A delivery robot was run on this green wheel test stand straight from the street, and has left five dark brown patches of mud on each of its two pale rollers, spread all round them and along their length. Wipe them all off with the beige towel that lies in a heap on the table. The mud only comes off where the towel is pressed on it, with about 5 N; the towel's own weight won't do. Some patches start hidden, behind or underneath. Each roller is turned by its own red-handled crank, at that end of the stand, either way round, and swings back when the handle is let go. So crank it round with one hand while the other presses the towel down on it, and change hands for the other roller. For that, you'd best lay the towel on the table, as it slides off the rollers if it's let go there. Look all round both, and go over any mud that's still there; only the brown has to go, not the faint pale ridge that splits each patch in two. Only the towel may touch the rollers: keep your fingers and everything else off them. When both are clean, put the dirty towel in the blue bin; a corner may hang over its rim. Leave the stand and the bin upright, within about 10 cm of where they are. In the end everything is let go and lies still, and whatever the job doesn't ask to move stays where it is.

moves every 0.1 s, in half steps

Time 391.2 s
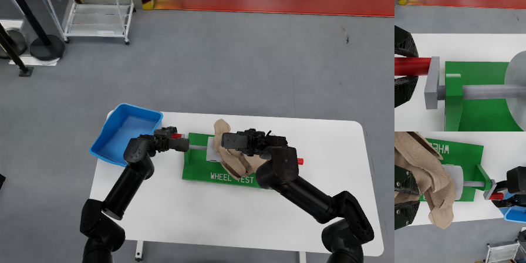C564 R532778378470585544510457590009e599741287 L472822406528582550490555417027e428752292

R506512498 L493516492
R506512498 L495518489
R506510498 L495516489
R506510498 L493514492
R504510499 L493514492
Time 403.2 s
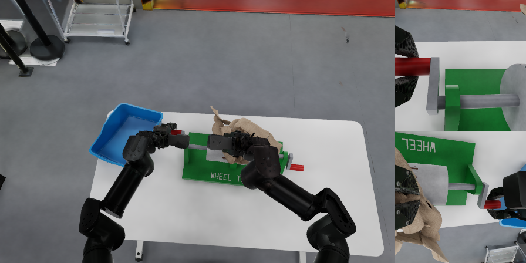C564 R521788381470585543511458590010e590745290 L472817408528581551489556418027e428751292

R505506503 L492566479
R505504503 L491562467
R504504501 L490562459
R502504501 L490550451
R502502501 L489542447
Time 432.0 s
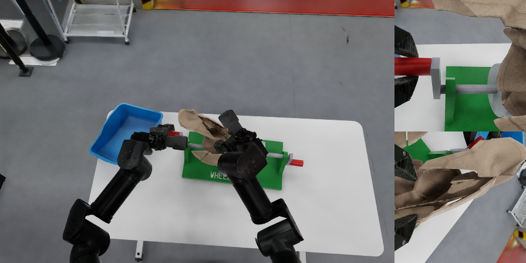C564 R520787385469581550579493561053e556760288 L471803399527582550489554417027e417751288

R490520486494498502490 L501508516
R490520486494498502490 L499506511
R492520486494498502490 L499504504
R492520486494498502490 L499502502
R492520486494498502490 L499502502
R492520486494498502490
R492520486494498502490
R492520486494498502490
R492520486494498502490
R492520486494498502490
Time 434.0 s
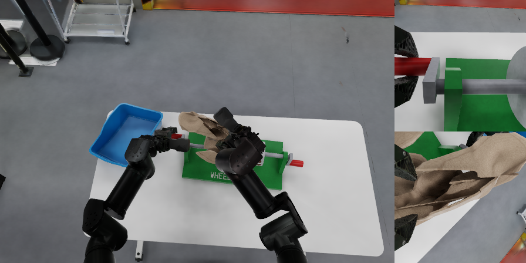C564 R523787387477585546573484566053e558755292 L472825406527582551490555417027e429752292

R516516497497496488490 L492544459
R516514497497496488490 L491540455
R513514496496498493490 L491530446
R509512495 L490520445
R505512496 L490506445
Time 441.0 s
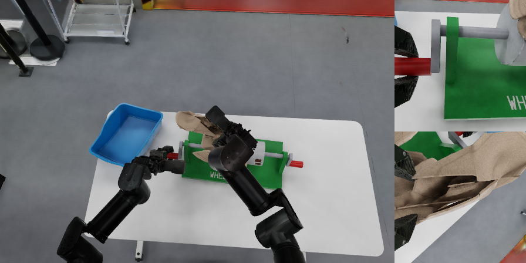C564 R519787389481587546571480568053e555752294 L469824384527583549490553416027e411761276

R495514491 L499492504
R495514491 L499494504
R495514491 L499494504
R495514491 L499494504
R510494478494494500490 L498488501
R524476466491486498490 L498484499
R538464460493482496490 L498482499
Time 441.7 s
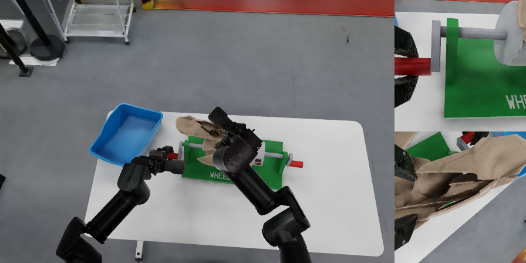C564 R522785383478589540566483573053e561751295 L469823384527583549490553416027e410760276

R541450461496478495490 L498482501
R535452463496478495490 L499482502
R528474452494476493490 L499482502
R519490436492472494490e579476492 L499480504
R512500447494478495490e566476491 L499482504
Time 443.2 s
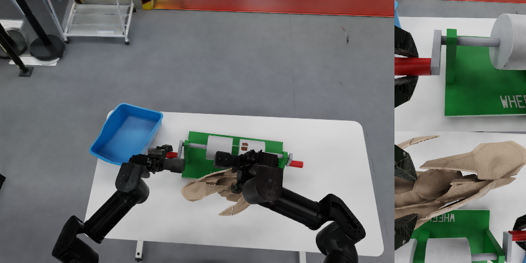C564 R527793344475597507510495599052e596746286 L468816382527583548489552415027e408759276

R477548469494478495490 L499474513
R470554467493478496490 L499476513
R466558475491480496490 L499476513
R461560482491480496490e477502513 L499474513
R462560484493480496490e475500515 L500474515
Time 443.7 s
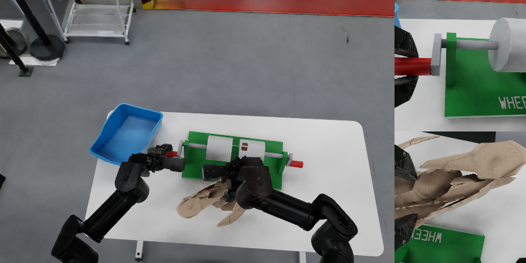C564 R520806338477597498493501600052e593748287 L468815382527583548489552415027e408758277

R472558489494484495490 L500474515
R478558490495490497490 L500474515
R487554489496494499490 L500476515
R489542491498494499490 L500478515
R491526492 L500480515
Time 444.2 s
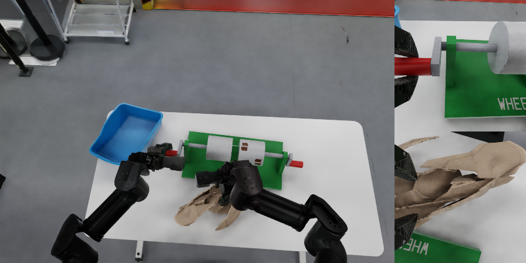C564 R515819337480598494484503599052e588751287 L468813382527584548489552415027e408758277

R494522493 L500478515
R497522497 L500478515
R498522494 L500478515
R500520494 L500480515
R502522491 L500480515
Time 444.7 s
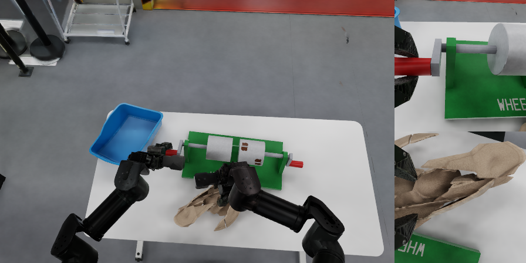C564 R514822338480598495483502599052e587753287 L468812383527584548489552415027e408758277

R504524491 L500480515
R503526489 L501480516
R504524486 L500480515
R506520484 L500482515
R506516484 L500482515
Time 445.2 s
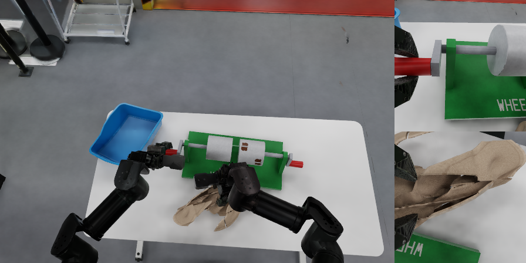C564 R514824339479598495483501599052e586754286 L468812383527584548489552415027e408757278

R506516486 L500482515
R506514486 L500482515
R506514486 L500484515
R506514486 L500484515
R506514486 L500484515
R506514486 L500484515
R506514486 L503466530
R506514486 L505448544
R506514486 L508442562508498498490
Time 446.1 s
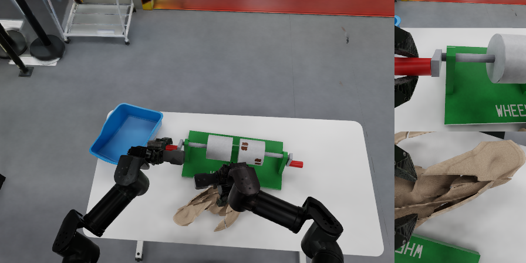C564 R514824338479598495483501599052e586754286 L469806388527583548489553416027e410755281

R506514486 L508454564
R506514486 L506480558
R506514486 L506494557
R507514488 L504508551
R507514488 L503514541
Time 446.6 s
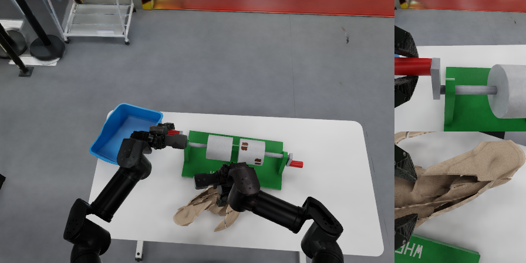C564 R514824338479598495483501599052e586754286 L471803401528582550490555417027e418751289

R507514488 L503516530
R506514486 L501512516
R506514486 L499512513
R506512486 L499516511
R507512488 L499516511
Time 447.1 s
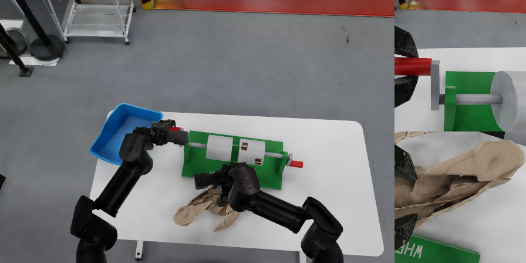C564 R514825338479598495483502599052e586754286 L472806406528582551490555417027e423749292

R507512488 L498516509
R507514488 L498516507
R507514488 L498516507
R507512488 L498516507
R507512488 L499512502
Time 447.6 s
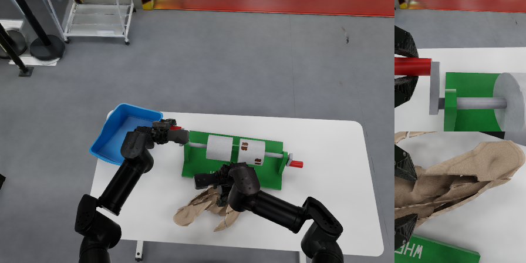C564 R514825338479598495483502599052e586754286 L472809408528582551490555417027e426748293

R507512488 L498508499
R507512488 L498506499
R507512488 L498506499
R507512488 L498504499
R507512488 L497504497
R507512488 L497504497
R507512488 L497504497
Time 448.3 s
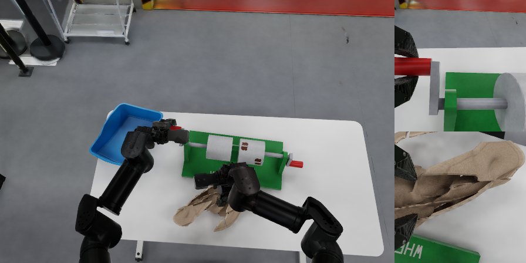C564 R514825338479598495483502599052e586754286 L472809408528582551490555417027e427748293

R507512488 L497528505
R507512488 L499550511
R507512488 L496564501
R507512488 L495566491
R507512488 L493566477
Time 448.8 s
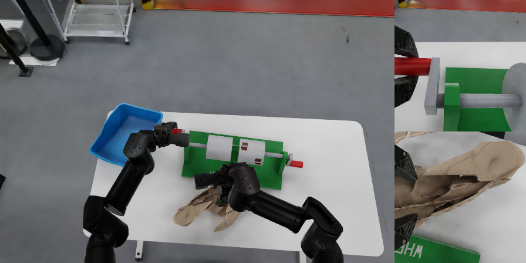C564 R514825338479598495483502599052e586754286 L472820409528581551490555417027e431749294

R507512488 L492562467
R507512488 L496534478
R507512488 L495516483
R507512488 L496518478
R507512488 L495520474
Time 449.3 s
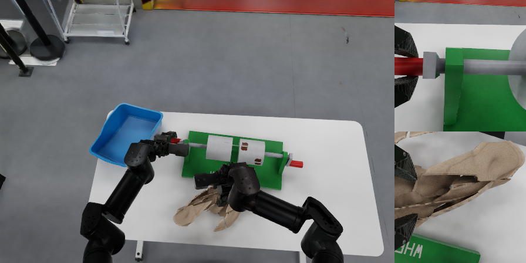C564 R514825338479598495483502599052e586754286 L471828403528582550490554417027e428755290

R507512488 L496512485
R507512488 L496508485
R507512488 L495508483
R507512488 L497506482
R507512488 L495504483
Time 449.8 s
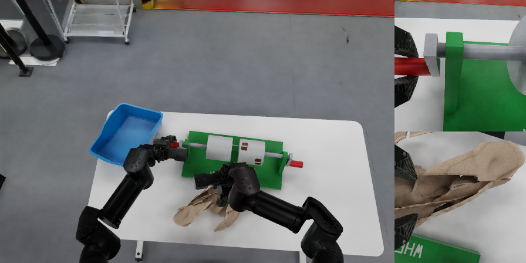C564 R514825338479598495483502599052e586754286 L471830399528582550490554417027e424757287

R507512488 L496504485
R507512488 L496504485
R507512488 L496504487
R507512488 L498502492
R507512488 L499502496
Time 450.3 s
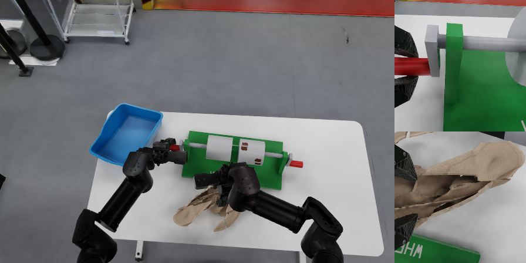C564 R514825338479598495483502599052e586754286 L470830396528582550490555417027e421759284

R507512488 L498502499
R507512488
R507512488
R507512488
R507512488
R507512488
R507512488495500497527 L498502499498500501540
R507512488495500497527 L498502499498500501540
R507512488496500499524 L502500499500500500540
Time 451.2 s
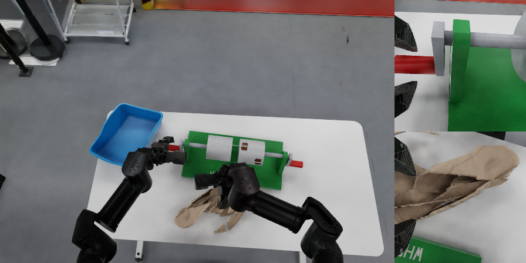C564 R514826337480598493483503599072e586754286 L468831396526583550491554416055e421759284

R504506493498500499510 L513494501502502499524
L510496499502502499511
L508498500500502500505
L504500499
hold
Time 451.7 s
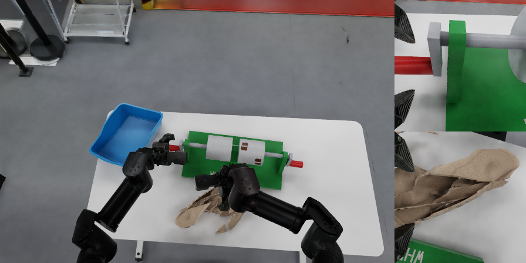C564 R515826337481598493483504599078e586754286 L469831396527582550490554416072e421759284

hold
hold
hold
hold
R504476501 L497484490
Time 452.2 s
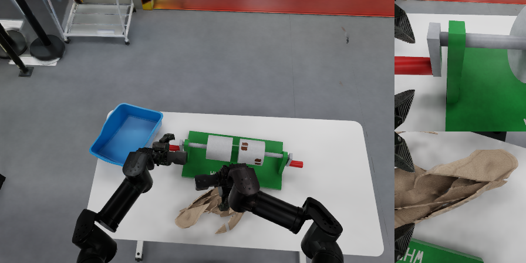C564 R515826336481598492483505599078e587753286 L470830396527582550489554416072e420759284

R509450502 L493470481
R514418506 L480454473
R519402507 L474444466
R528396511505500503500 L475438464
R536400510507502502500 L477438463
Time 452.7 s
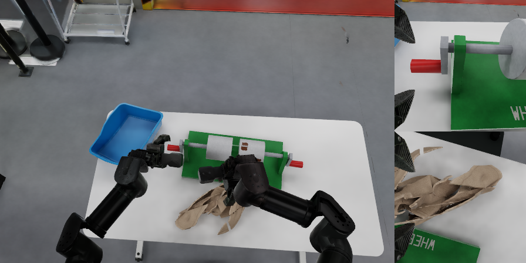C564 R519805337480598493484504599078e593745288 L466817388527583550489554416072e410758279

R553430510509504504500 L480446466
R561456509512502505500e566462475 L481452470
R564474506509504504500e564466469 L484460473
R567482508511504503500 L488462472
R568494505512504505500 L489462468498498499500
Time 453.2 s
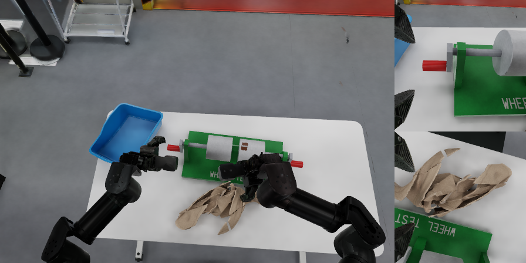C564 R534796339476597503487494599078e607738281 L462806380527583549490554416072e402756274

R572502504510506505500 L491464467
R570502505512506505500 L496468464495498497500
R572502504512506505500 L502474458493496496500
R570502503509504504500 L503474460493496496500
R572502504511506503500 L511482457491496496500
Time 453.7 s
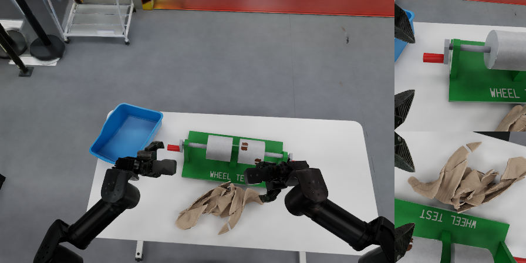C564 R552796341473595513491484598078e620736266 L463798370528585545493549413072e398754271

R574504506512506505500 L514486454490494495500
R572504504512506505500 L518488455490496495500
R574504506511506503500 L518492455490496495500
R576502503511506503500 L518494455488494495500
R576502505509506504500 L520496455488496495500
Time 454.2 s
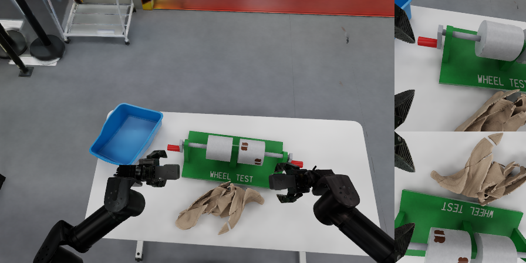C564 R567797342469592524496474596078e629729253 L467796360530587539499541409072e398755271

R576504505509506504500 L528496459488496495500
R579504506511506503500 L531496458488494493500
R576504503511506503500 L532494460490496495500
R576504503511508503500 L533496463490496495500
R578506503509508504500 L538498466488496495500
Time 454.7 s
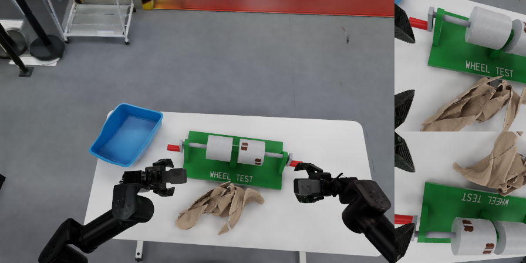C564 R586797344466587536502463593078e633717242 L475795348533590530506530405072e402756273

R577508501509506504500 L541500467488496495500
R577512507509506504500 L542500473490496495500e530510518
R578516511509506504500 L547502476490496495500
R570516513509506504500 L546504480490496495500
R553530526509508504500 L548504486490496495500
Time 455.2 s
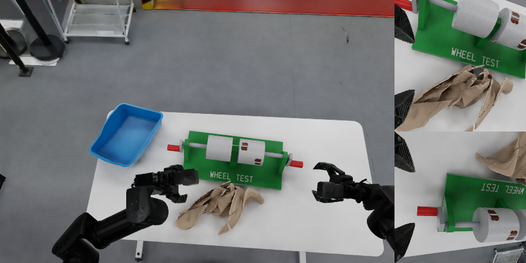C564 R603800348465582546508454588078e633715239 L487796342536590522511520403072e410758278

R535542542509506504500 L549506488491496496500
R517546543507504504500 L547506489491496496500
R505544544505504503500 L543506492491496496500
R493540542505502503500 L540506493493496498500
R488532537 L536506494493496498500
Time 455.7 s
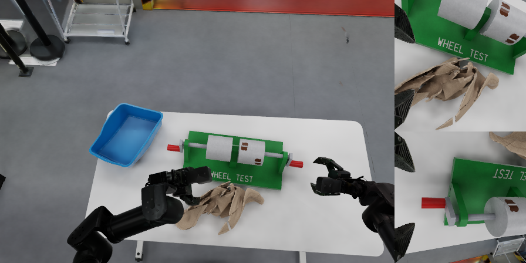C564 R606810359464578551511449585078e631726246 L498797339539591517514512402072e419759283

R494524531 L527504494495498497500
R493516521e490534509 L516502497
R494512516502502501500e491530505 L513504496496498499500
R496512516 L514504498
R498512515 L514502498
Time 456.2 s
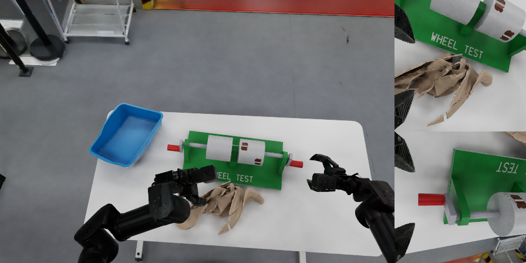C564 R605815364464578552512449585078e628734249 L503797338540591514516509402072e423759285

R496510514 L510502497498498499500
R496506514502500501500 L510502499
R495508512 L510504499
R497508511 L510504499498498499500
R496506507 L506502500
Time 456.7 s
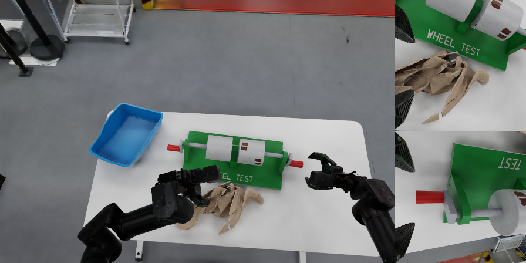C564 R604817367464577553513448584078e627737251 L506798337540590513517507402072e425760285

R499502502
hold
hold
hold
hold
R494510508502500499480 L515518502498494499523
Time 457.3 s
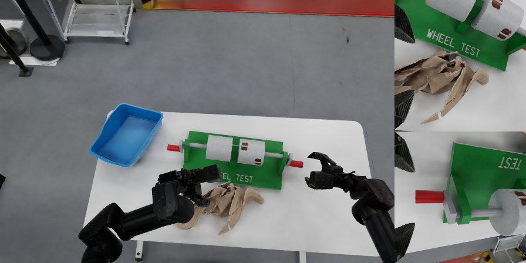C564 R604817367464577553513448584078e626737252 L506798337540590513517507402072e426760285

R489520513502500499480 L533536505495486497523
R482526518501500502483 L544554502491484496519
R485526521500500500493 L544560502491484496508
R487526518 L538556502493484498500
R486524517 L523558500495490497500
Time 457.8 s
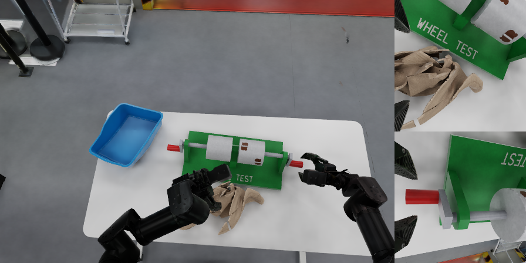C564 R601823371464577553512447584059e623743256 L516809339541590514530501405096e438766282

R488522516 L510558499
R488518516 L503554497
R491514513 L505542496
R494510508 L504528499498498501500
R495508506 L501524498
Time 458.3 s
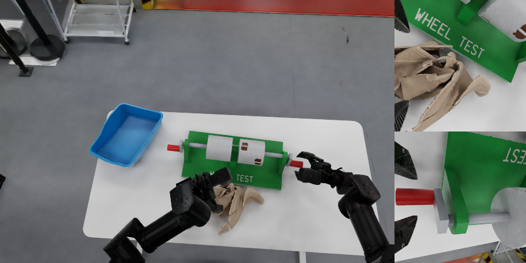C564 R598828374464577553512447584059e619746260 L518821339541590514532500405096e442772276

R495508506 L502520499
R496506507 L499522498
R497506505 L499518498
R497506505 L501518498
R495506506 L502516499
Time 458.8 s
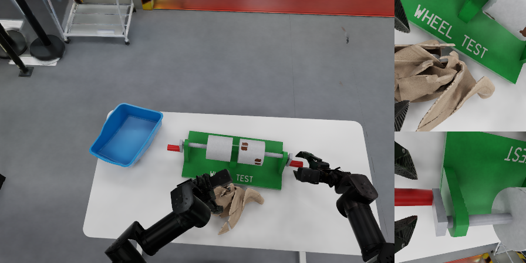C564 R597830375464577553512447584059e618747261 L518825339541590514532500405096e443774274

R495504506 L501516498
R497502505 L499512498
L499508498
hold
hold
